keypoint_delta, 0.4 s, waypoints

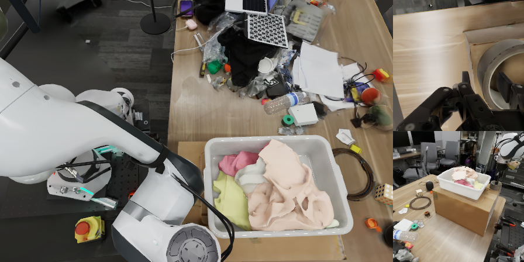R -12 712 6, 0 100 0, 11 0 99, 35. Camera 1008, 1 89 46, 100 -1 0

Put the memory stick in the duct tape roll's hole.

R496452509502501504500501495
